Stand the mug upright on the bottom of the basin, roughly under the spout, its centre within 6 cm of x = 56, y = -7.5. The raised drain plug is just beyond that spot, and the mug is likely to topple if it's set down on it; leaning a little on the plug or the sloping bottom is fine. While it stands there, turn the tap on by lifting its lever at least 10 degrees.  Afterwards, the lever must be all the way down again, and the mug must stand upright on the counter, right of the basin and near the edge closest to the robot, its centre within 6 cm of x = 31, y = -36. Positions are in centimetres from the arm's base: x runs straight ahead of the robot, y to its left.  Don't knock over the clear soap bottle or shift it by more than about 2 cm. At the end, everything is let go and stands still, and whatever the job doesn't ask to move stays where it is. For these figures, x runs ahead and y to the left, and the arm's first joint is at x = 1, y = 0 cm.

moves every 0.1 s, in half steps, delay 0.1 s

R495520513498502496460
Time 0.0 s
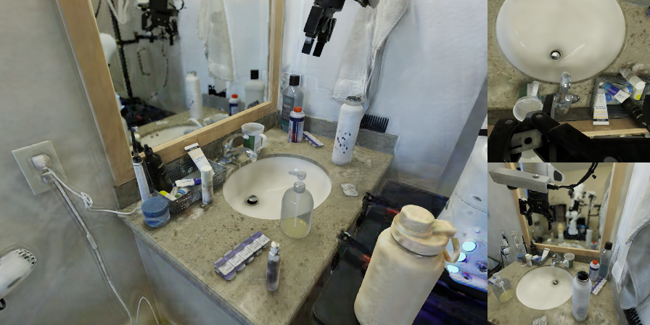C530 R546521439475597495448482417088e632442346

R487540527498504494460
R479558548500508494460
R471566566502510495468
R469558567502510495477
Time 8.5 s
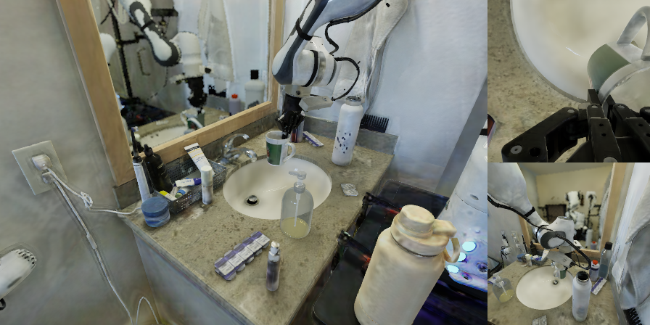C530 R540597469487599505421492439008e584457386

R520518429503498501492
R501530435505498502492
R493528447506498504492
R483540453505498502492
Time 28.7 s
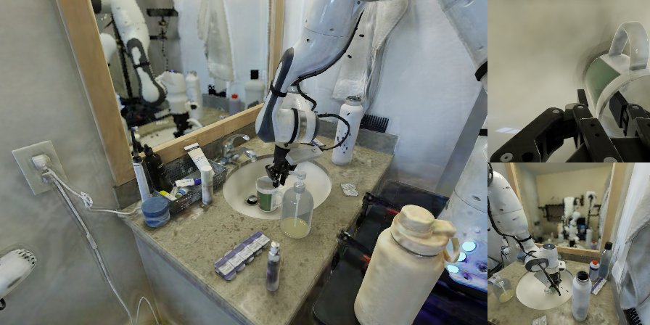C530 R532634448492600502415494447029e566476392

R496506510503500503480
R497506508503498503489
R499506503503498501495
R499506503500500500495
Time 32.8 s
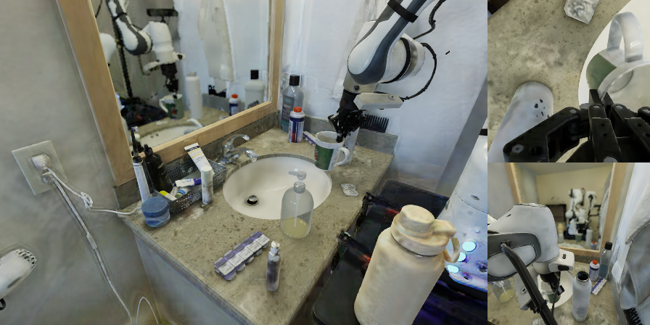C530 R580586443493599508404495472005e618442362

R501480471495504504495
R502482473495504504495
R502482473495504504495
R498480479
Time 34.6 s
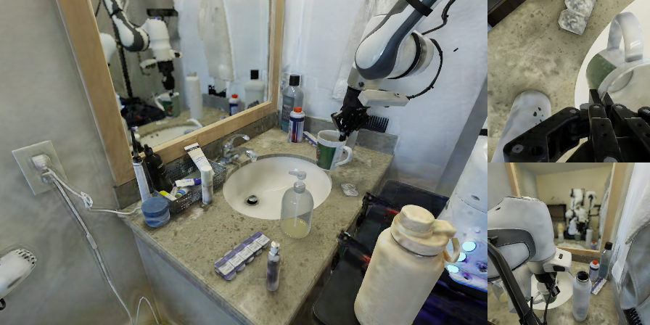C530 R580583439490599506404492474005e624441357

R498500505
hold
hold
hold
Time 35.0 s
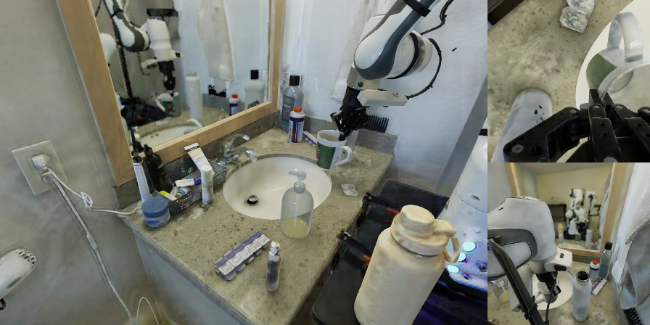C530 R580583440491599506404493474005e623441358

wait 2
R508498488500504500495
R517498478499510503495
R541494472499520503495
R561490470501528502495
R584482472501536502495
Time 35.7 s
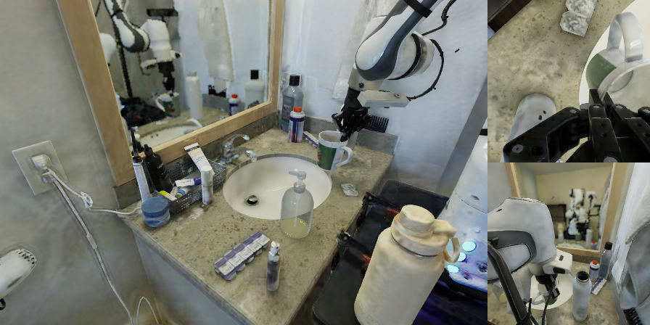C530 R582584439492599506402493480005e624441357

R593478473503542501495
R597476479503542501495
R598478486502540499495
R585482491501534497495
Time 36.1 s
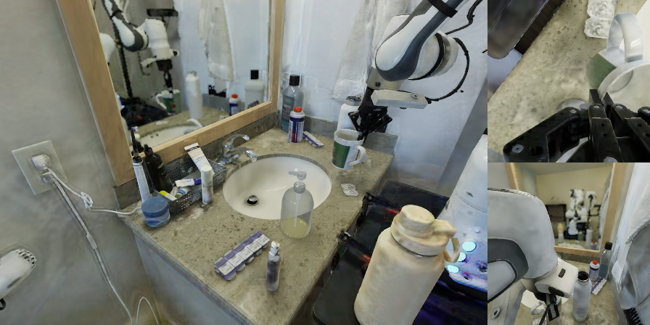C530 R594583438493599508400493498005e629441351

R584488500499528498495
R586494508498526496495
R592498514498524496495
R577498514498520496495
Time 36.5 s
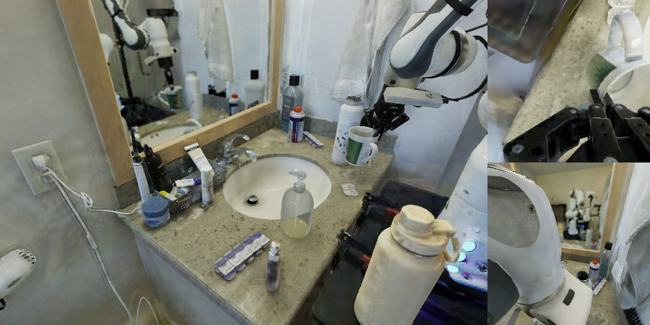C530 R608582439494599510402493516005e631441347

R579504524498514494495
R583510533497512493495
R592516540497510493495
R579516534497506493495
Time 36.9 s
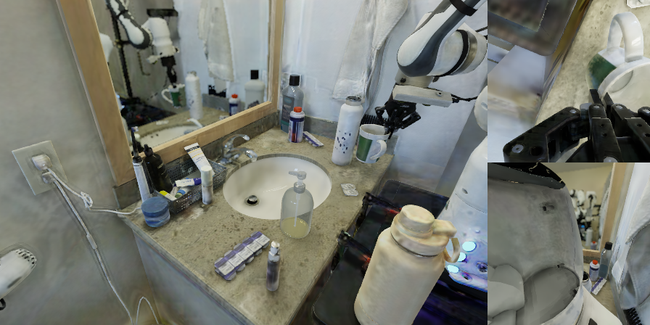C530 R618582443496599510404493526005e630441349

R576524542497504493495
R573530550498504494495
R568534554498502494495
R549540566500500496495
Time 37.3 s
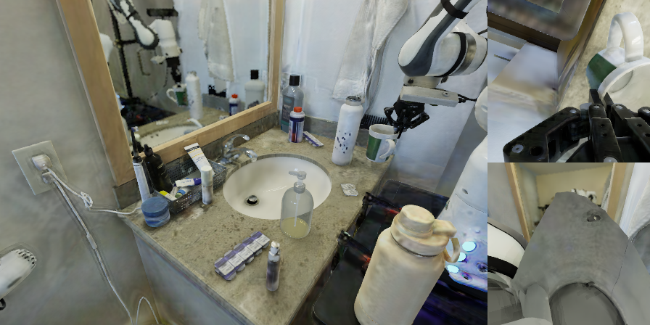C530 R629585449497600509405495531005e627442357

R528546577
R507548570501496497495
R500552558499494498495
R501550539499494498495
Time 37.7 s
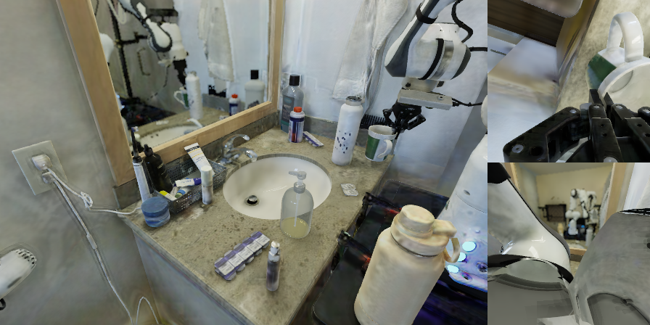C530 R631590458496599509406493533005e619444371

R502546525499494498495
R504538516
R506532508502496499495
R509520505
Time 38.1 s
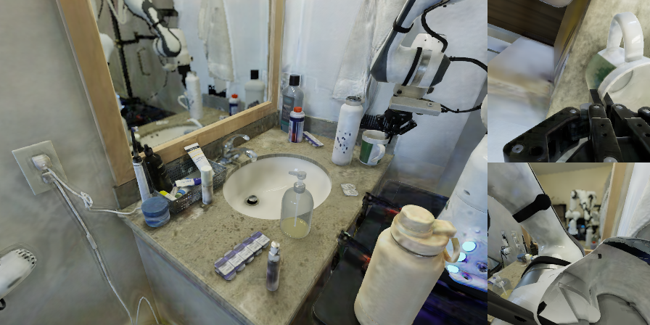C530 R630595462496600508405494532005e612447380

R510512502
R512504502
R510504498
R510504498502496499530
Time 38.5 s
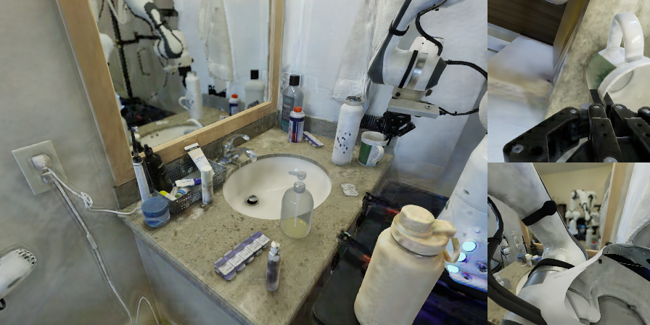C530 R630597462496600509405493532005e610448382

R510504498502496499530
R507504497500498500528
R504504494500498500519
R501504493498500501510
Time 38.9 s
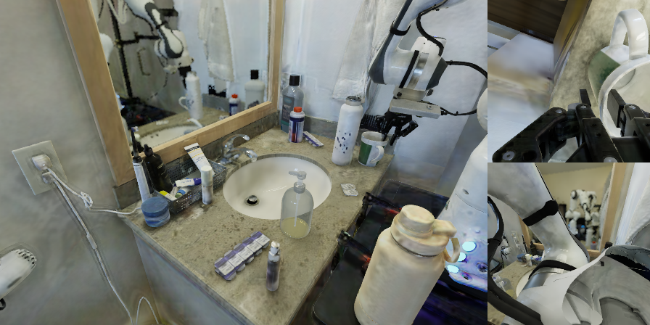C530 R631597463496599510405493531029e611448383

R500504494
R498504494
R498504494
R498504494
R500502496
R500502496
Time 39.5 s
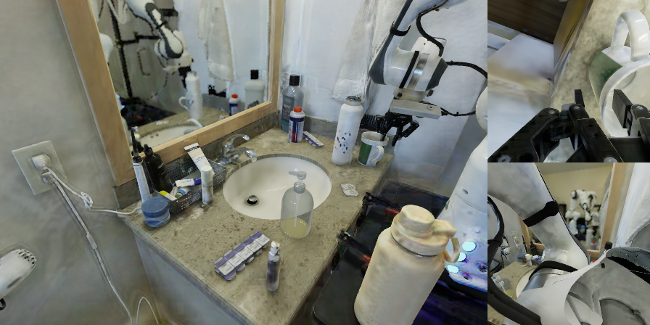C530 R631598463496599509405493530035e611448382

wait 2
R490476498502500506500
R480454499506500508500
R477422501506500510500
R475396497507500512500
R482394483503502507500
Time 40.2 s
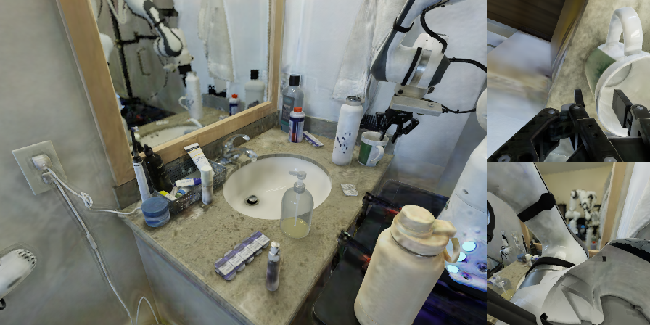C530 R630595463495599511405492530035e612447381

R489402468499502503500
R492426460496502500500
R497446460495502498500
R499468470
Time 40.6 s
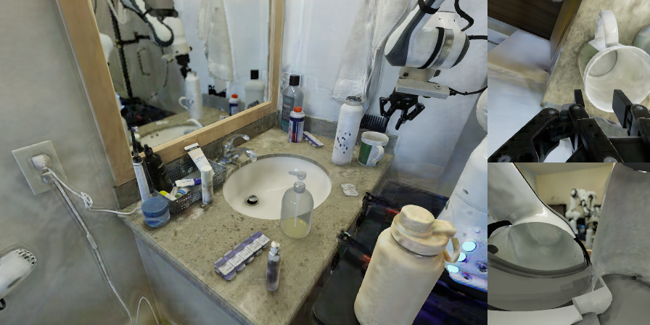C530 R629581462495599511405492529035e622443366

R500482478
R498490486
R497494488
R498494490
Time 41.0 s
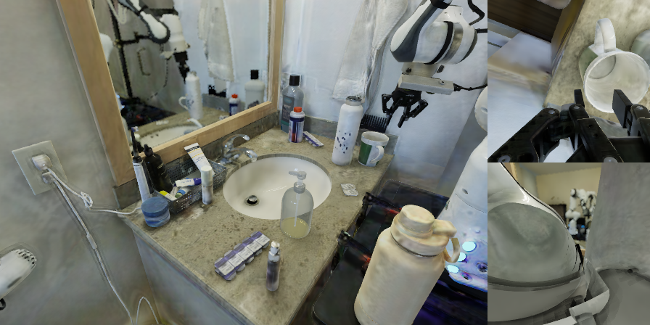C530 R630579460495599510405492529035e624442361

R499494492
R499494492
R498494494
R498496496
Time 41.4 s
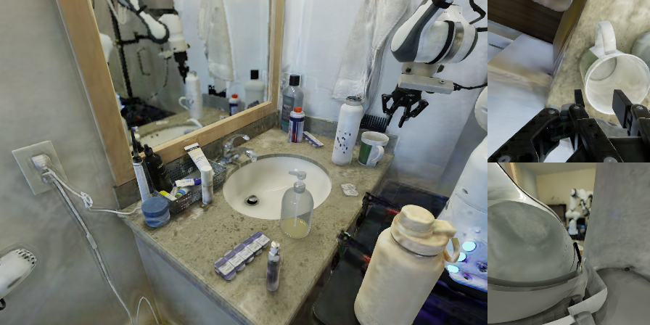C530 R629578459496599510405493530035e625442361

hold
hold
hold
hold
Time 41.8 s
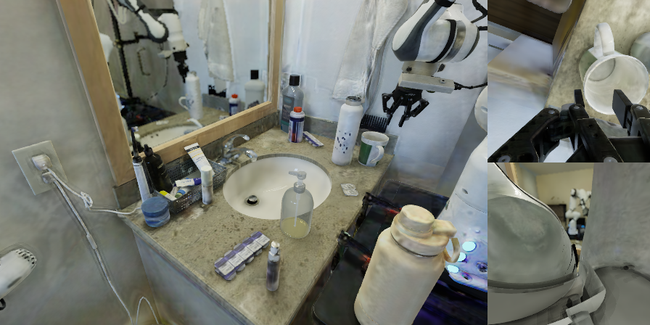C530 R629578459495599510405493530035e625442360

hold
hold
hold
hold
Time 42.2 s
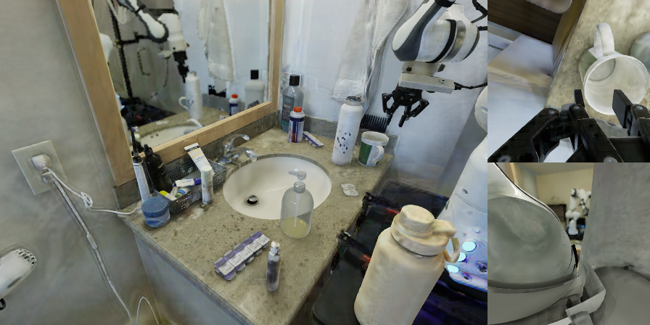C530 R629578459495599510405493530035e625442360

hold
hold
hold
hold
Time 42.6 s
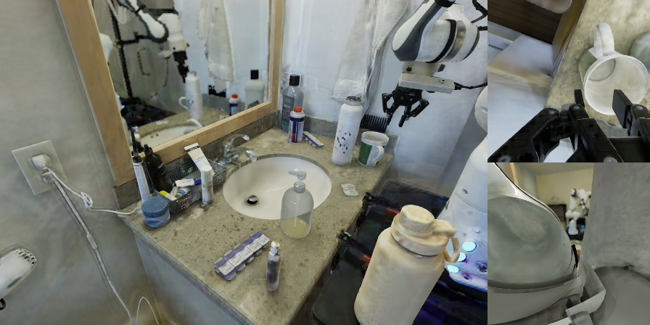C530 R629578459495599510405493530035e625442360

hold
hold
hold
hold
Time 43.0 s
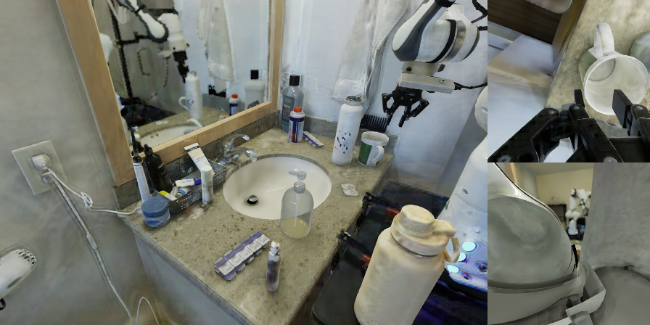C530 R629578459495599510405493530035e625442360

done
